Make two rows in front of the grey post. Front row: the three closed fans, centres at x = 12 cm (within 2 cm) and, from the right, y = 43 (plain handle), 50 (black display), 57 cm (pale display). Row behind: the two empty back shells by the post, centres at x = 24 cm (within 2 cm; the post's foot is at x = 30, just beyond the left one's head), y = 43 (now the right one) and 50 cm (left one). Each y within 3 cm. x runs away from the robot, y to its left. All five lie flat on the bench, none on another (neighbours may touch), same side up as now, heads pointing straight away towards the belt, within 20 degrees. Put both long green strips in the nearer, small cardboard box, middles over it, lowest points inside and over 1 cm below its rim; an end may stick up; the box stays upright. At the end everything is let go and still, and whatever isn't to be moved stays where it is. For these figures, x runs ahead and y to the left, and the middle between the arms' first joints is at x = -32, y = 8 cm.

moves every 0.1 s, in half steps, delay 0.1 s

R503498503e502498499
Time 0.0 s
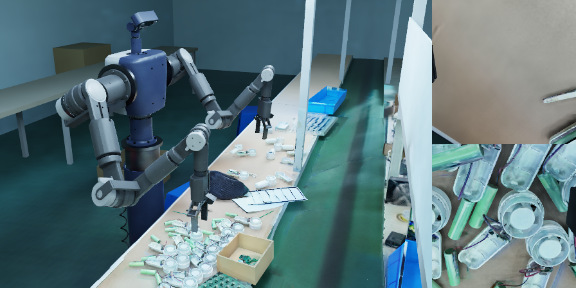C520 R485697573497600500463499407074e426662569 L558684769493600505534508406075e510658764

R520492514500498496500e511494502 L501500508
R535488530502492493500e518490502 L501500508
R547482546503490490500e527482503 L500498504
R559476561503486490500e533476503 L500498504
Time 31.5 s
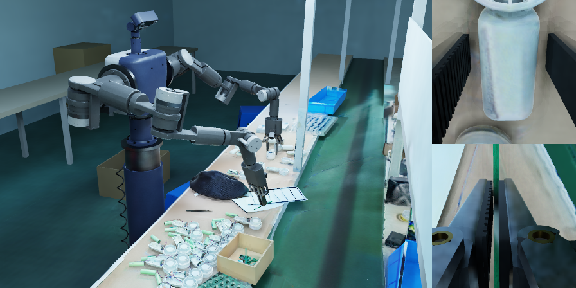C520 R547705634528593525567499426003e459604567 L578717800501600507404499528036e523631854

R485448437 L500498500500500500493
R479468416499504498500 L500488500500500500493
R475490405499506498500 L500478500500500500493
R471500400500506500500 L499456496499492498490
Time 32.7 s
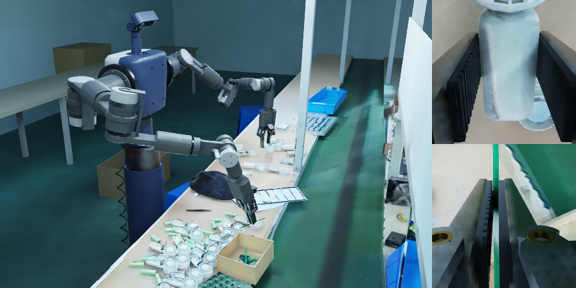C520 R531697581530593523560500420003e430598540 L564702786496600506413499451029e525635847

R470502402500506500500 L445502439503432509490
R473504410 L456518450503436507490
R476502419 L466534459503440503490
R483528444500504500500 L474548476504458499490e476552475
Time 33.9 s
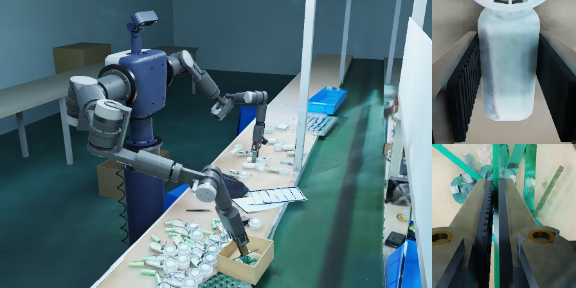C520 R523710555531593521556500417003e420605536 L551717772491600503465500406029e519653836

hold
hold
R500498500500500500538 L498498501500500500526
R500498500500500500539 L500496500500500500526
R500492500500500500527 L500480500501500502520
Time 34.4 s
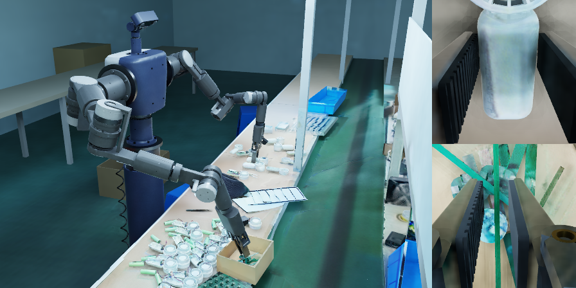C520 R523710556531593521556500417023e420605536 L551717772491600503465499406041e519653836

R500486500500500500508 L500464500501500504500
R500470500 L506452504500520504500
R502454499 L510444509498538505500
R506448500499500503500 L522460526492562501500
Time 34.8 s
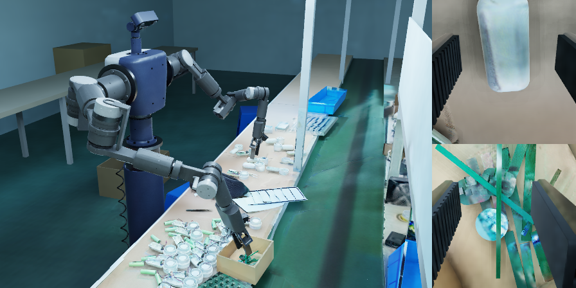C520 R523706556531593522556501417040e420603536 L551709772487599504454497411052e522649836

R510448503496500506500 L532480539487586499500
R523452511491500510500 L541486564492590495500
R530460519487500516500 L547484574491592493500
R538460527484498521500 L550484584493590494500
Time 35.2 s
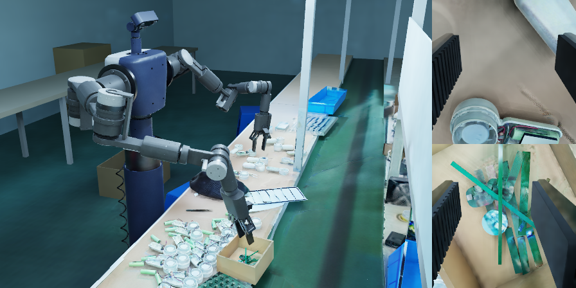C520 R525697557524595518556501417040e426597539 L558705781491600502409493460052e524639845

R543460531483498523500 L554484587494590496500e484454559
R546462532484498521500 L554484587496590495500e483456551
R542466531485498518500 L552484583496590495500
R532474524489498515500 L551484586497590497500
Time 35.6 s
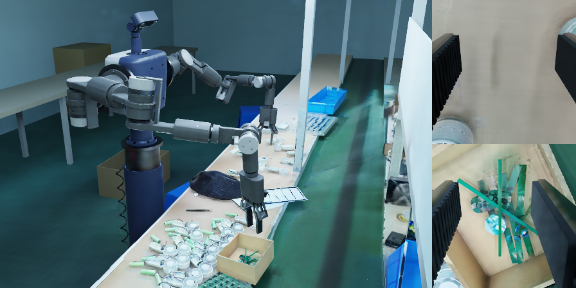C520 R532690562507600506556501417040e446591552 L569702797496600500406496533052e521629857

R525480521491498510500 L551482586499590496500
R516488513496500506500 L546484577499590496500
R507494508 L540486568499590498500
R503498503 L532488552499582498500e493486511
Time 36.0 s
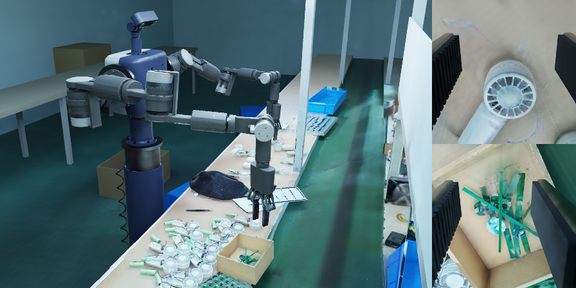C520 R536686565500600501557501418040e456590563 L579700813498600499454500589052e518620865

L523490534499574498500e496494506
L512496515499546498500
L503498509500520500500
L500498504500510500500
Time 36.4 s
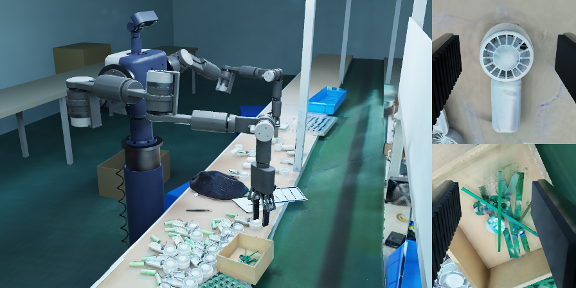C520 R536686564500600501556501417040e457590564 L583698819499600499498501600052e518618866

hold
hold
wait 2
L511500500499498498500
L522500501
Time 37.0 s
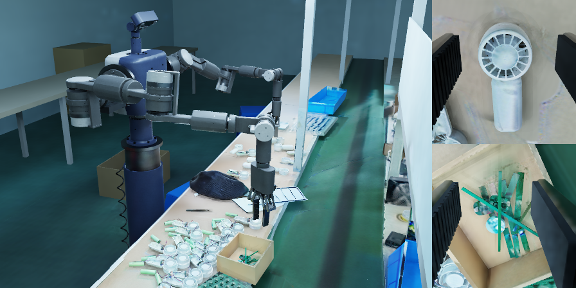C520 R536686564500600501556501417040e457590564 L584698820500600499500501600052e518618866

L549522499502498495500
L573544496501496491500
L562564494499496492500
L545574496500496494500
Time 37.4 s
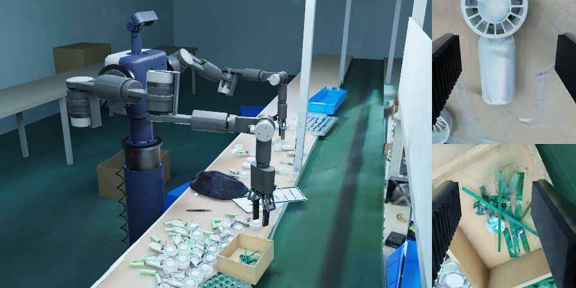C520 R536686564500600501556501417040e457590564 L595704821505600500497500600052e521621862

L520566497
L501552497
L497530499
L497514499
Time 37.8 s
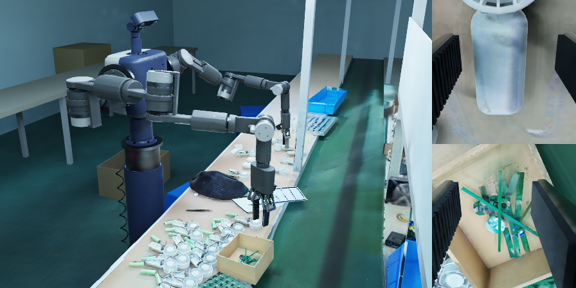C520 R536686564500600501556501417040e457590564 L600715821507600500496500600052e522627858

L499504498e498512494
Le499510496
hold
hold
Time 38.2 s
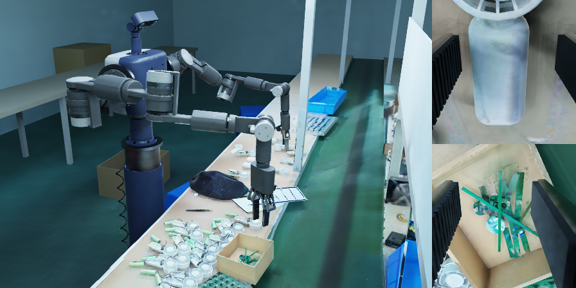C520 R536686564500600501556501417040e457590564 L600717821507600500496500600052e521628857

hold
L500500500500500500468
L500498500500500500468
L500498500500500500479
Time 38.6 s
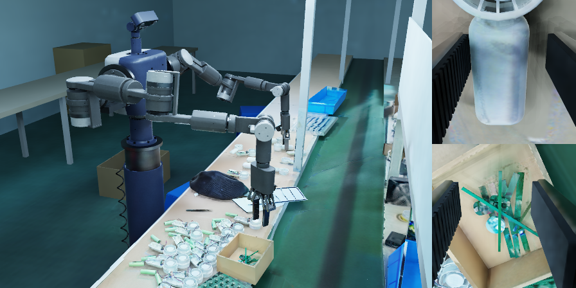C520 R536686564500600501556501417040e457590564 L600717821507600500496500600036e521628857

L500498500500500500493
L500480500500500500493
L500464500500498500492
L499442496498476501490
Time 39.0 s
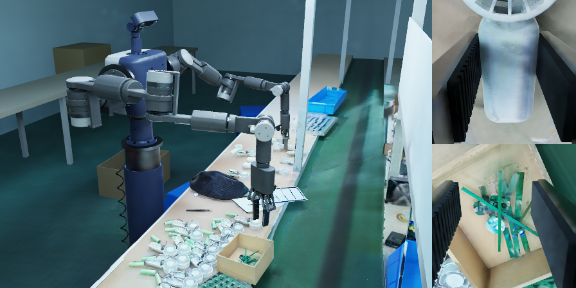C520 R536686564500600501556501417040e457590564 L599715820506600500497500600029e522628857

L493426492498454501490
L482446479496430500490
L467474470494412500490
L451492461495410504490
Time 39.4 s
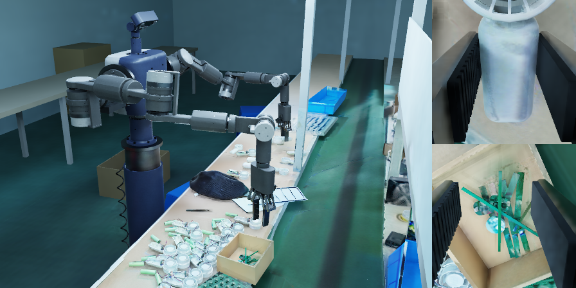C520 R536686564500600501556501417040e457590564 L596703817506600500453503588029e522627857

L441500451498410505490e490556478
L436502443498410505490e488566468
L430504432495410504490
L429504435500408504490
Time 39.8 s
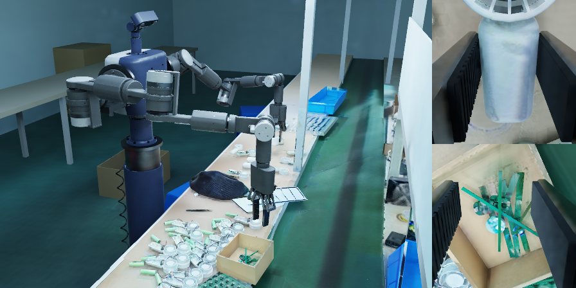C520 R536686564500600501556501417040e457590564 L583702808501600502406501533029e520636853

L430504439500410506490
L432502438500410504490
L435502439501410504490e484576429
L444504448504410505490e484576416
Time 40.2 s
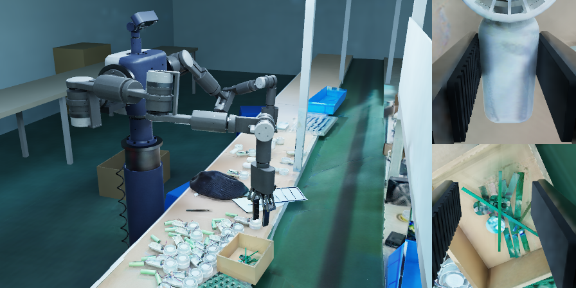C520 R536686564500600501556501417040e457590564 L569702797496600503408498460029e517648845

L453508447502410506490
L466534461503422501490
L477560472502432499490
L482562485502460499490e457550465
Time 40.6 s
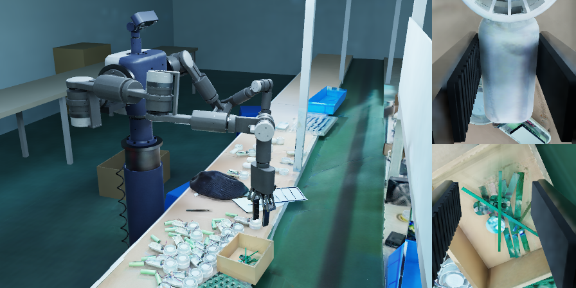C520 R536686564500600501556501417040e457590564 L560707789493600503452500412029e513661831

L488558492500486500490e464538477
L492538496
L496518500
L500506500
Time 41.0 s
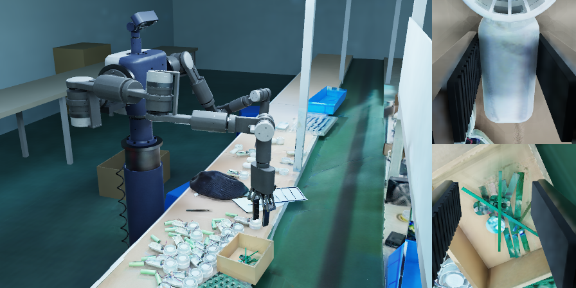C520 R536686564500600501556501417040e457590564 L558717788493600503464500407029e506669827

hold
hold
hold
L500498500500500500526
L500496500500500500526
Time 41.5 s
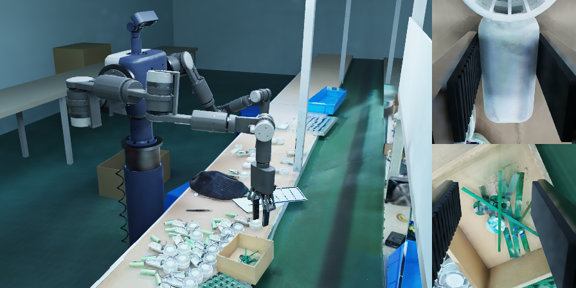C520 R536686564500600501556501417040e457590564 L559717787493600502465500407031e506668827

L500480500500500500520
L500462500
L506450498502472499500
L512444498504448500500e519502435
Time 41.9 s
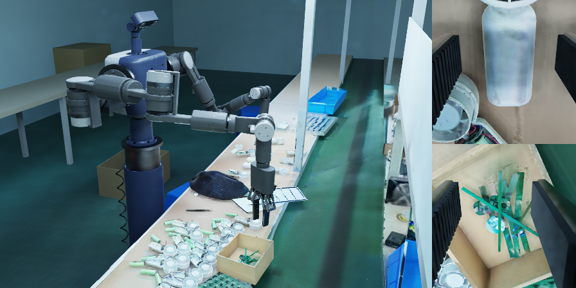C520 R536686564500600501556501417040e457590564 L558712788492600503469501405052e508668824

L522462492503426497500e509512416
L529482485502404493500
L537486486502400493500
L550484486502400493500
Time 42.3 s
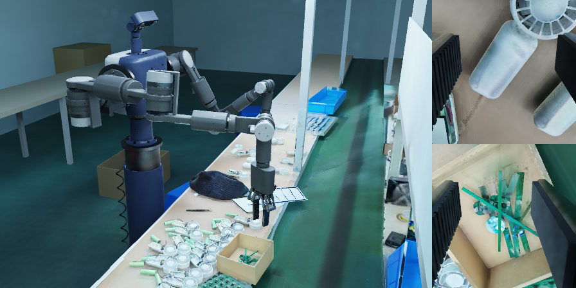C520 R536686564500600501556501417040e457590564 L564705788494600503531505405052e510669810

L557480487500400496500e521480409
L561480486500400496500e525470407
L559480480498400494500
L556480485498400494500
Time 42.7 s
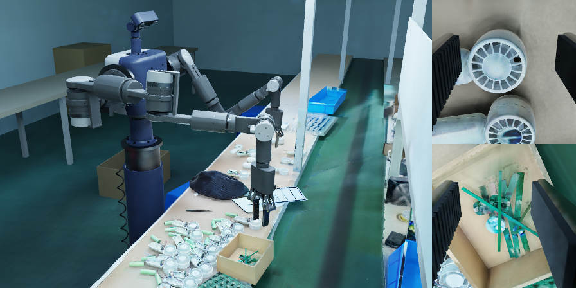C520 R536686564500600501556501417040e457590564 L576701787497600502590504457052e515664793

L548482486499400496500
L540484487499400496500
L529488491497408499500
L520490490497416499500
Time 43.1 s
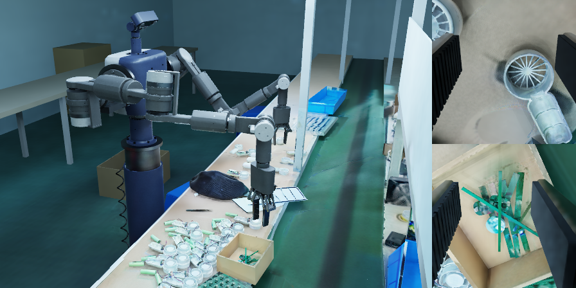C520 R536686564500600501556501417040e457590564 L586698786499600501594500533052e519657781

L511494494499446498500
L504496492498476501500
L500498496498488501500
hold
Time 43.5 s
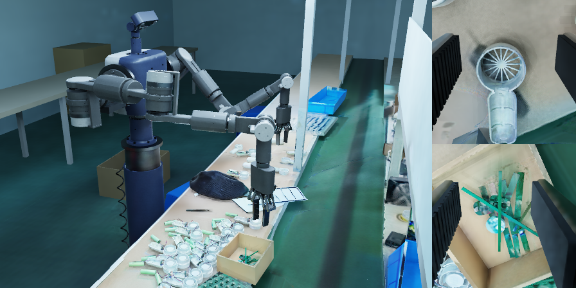C520 R536686564500600501556501417040e457590564 L588698785499600500577501564052e520654775

hold
hold
hold
L508516488497500497515
L517532477493500494515
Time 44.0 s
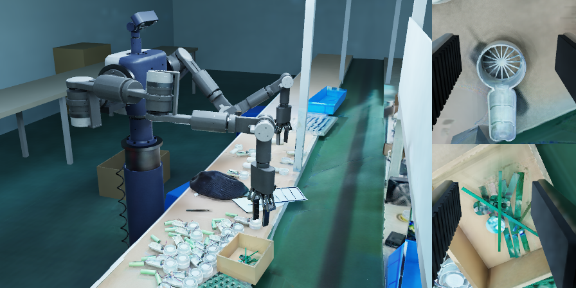C520 R536686564500600501556501417040e457590564 L589698784501600499576500565054e519654774

L520562463488500492511
L524584455487500488500
L510578475493500494500e469540514
L495566493e479532525
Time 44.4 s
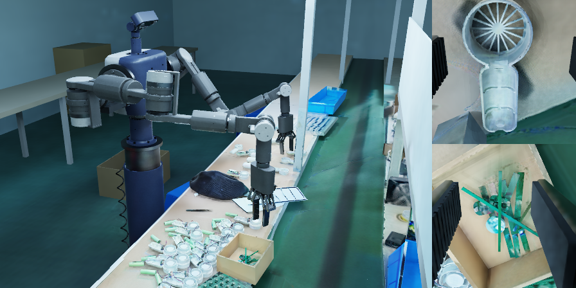C520 R536686564500600501556501417040e457590564 L594710776508599491576500565066e515659773

L494540502
L495520504
L500506500
hold
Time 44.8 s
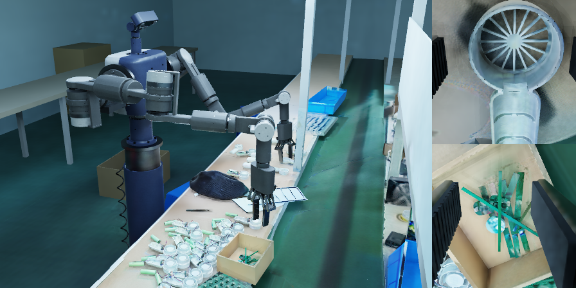C520 R536686564500600501556501417040e457590564 L593718775508599491576500565066e512662775

hold
hold
L500500500500500500476
L500498500500500500476
L500496500500500500484
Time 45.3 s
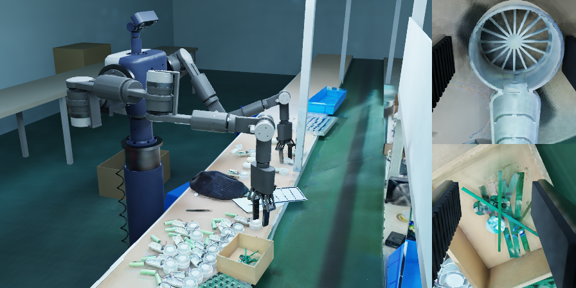C520 R536686564500600501556501417040e457590564 L593718775507599491576500565053e512662776

hold
L500482500e507502519
L498468501e512498521
L495442515501512497506
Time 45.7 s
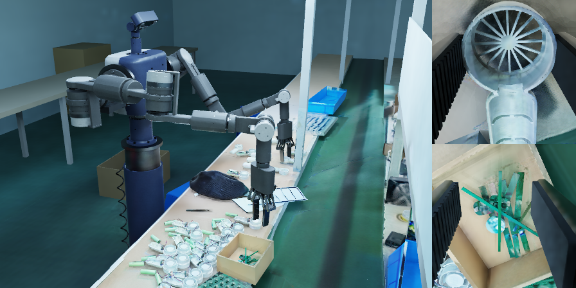C520 R536686564500600501556501417040e457590564 L593715775507599490576501565047e513662777

L491420522501522497500
L487436528504548492500
L484460532506572487500
L483484523508578486500
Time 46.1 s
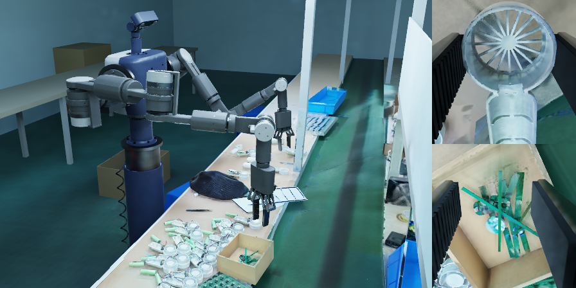C520 R536686564500600501556501417040e457590564 L590702779509599489592496539047e515662783

L488496509510580486500
L494502489513580482500
L499502475512582481500
L499502464514584480500e483518523
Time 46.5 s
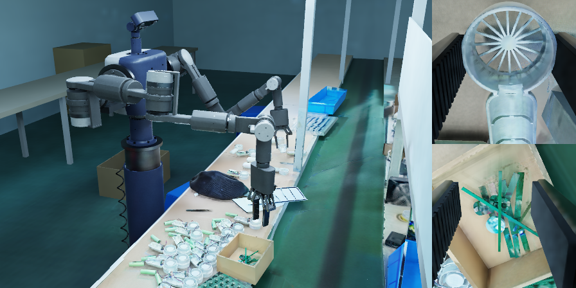C520 R536686564500600501556501417040e457590564 L588701778514598489596483477047e513666793

L502502461516580479500e483516517
L501502452516580481500
L504504454520582480500
L507502461522580479500
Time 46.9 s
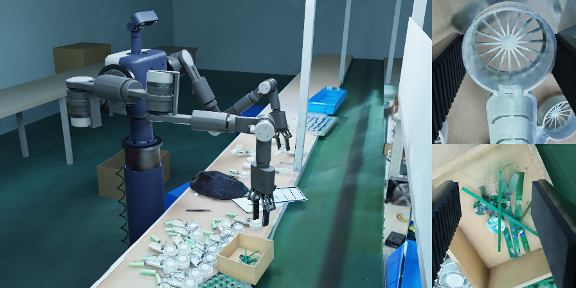C520 R536686564500600501556501417040e457590564 L589701768523596488559476423047e511669800

L506502466523578481500e503498531
L507506472524578485500e506494528
L505508473525578486500
L506534483523566487500
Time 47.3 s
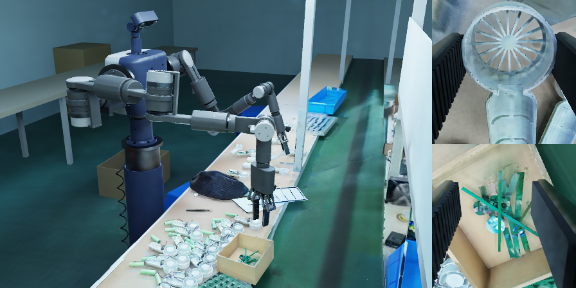C520 R536686564500600501556501417040e457590564 L591701760530595487499487401047e511669807

L507560491520554490500
L499564498513532495500
L497556503506510500500e477518502
L496536501e482516492
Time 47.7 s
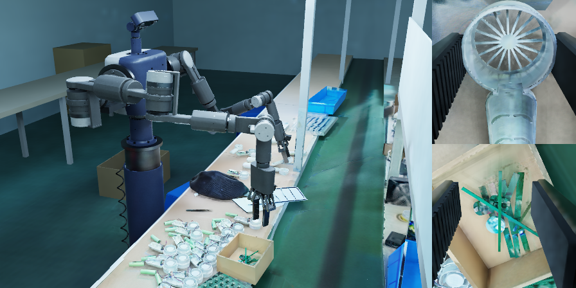C520 R536686564500600501556501417040e457590564 L593711758532594488466500406047e511668815

L497518499
L498506501
hold
hold
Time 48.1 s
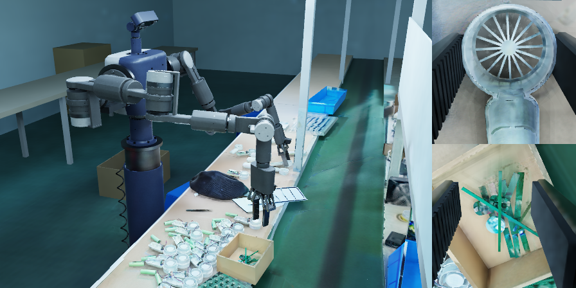C520 R536686564500600501556501417040e457590564 L593715759532594489465500406047e509670814

hold
hold
L500500500500502500516
L500498500500502500516
L500480500500500500512
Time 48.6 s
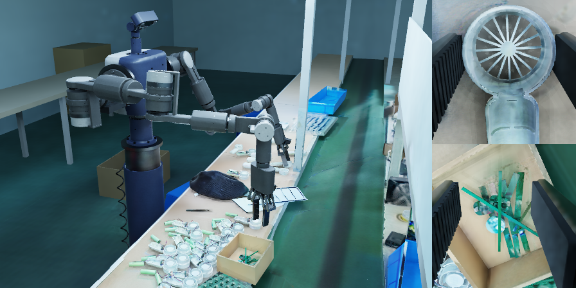C520 R536686564500600501556501417040e457590564 L592715758531594488465500406054e509670814

L500464500
L492438507501500504500
L480418516504500511500
L461414534506500521500e545462471
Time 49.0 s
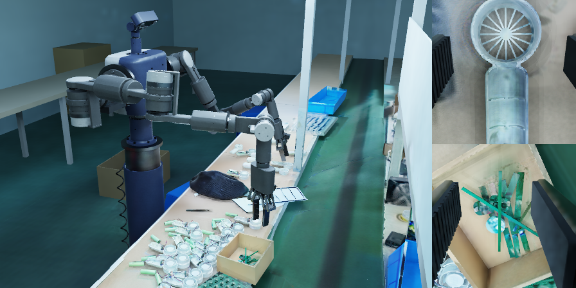C520 R536686564500600501556501417040e457590564 L589707760527596490464500407060e513667813

L442420551509500531500e546458468
L445430546509500529500
L451438542510500526500
L471460526506500517500
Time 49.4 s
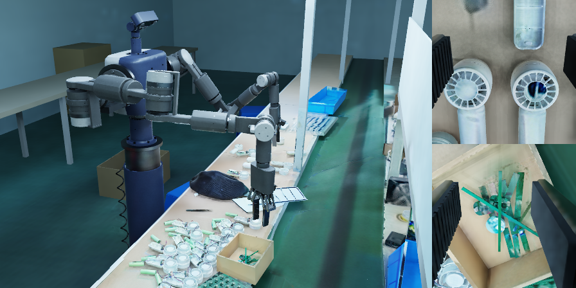C520 R536686564500600501556501417040e457590564 L577692771506600498465500406060e521659809

L491478510500500506500
L495492504
Le498502490
Le498502490
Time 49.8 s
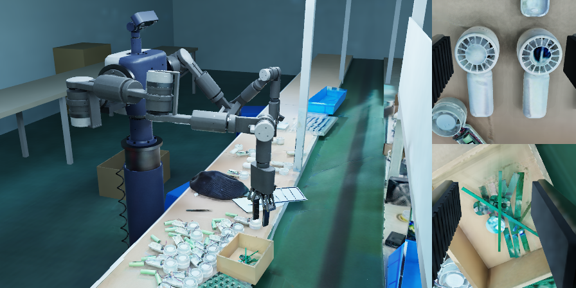C520 R536686564500600501556501417040e457590564 L574688774500600500465500406060e524656807

hold
hold
hold
hold
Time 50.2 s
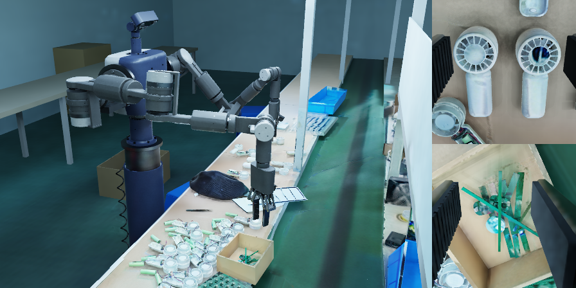C520 R536686564500600501556501417040e457590564 L574688773500600499465499406060e524656806

hold
hold
hold
hold
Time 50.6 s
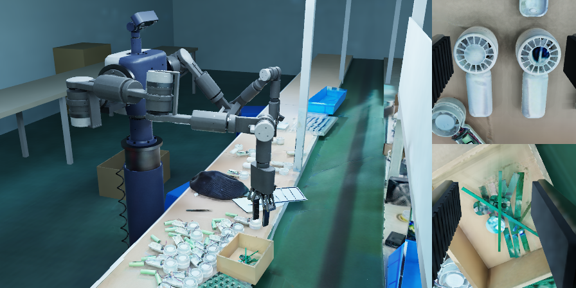C520 R536686564500600501556501417040e457590564 L574688773500600499465499406060e524656806

hold
hold
hold
hold
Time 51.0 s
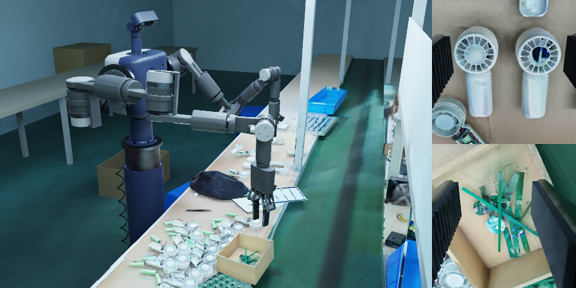C520 R536686564500600501556501417040e457590564 L574688773500600499465499406060e524656806

hold
hold
hold
hold
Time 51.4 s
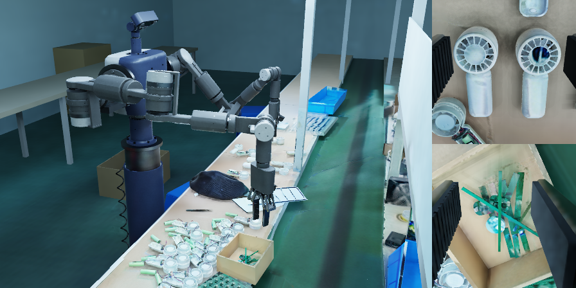C520 R536686564500600501556501417040e457590564 L574688773500600499465499406060e524656806

done
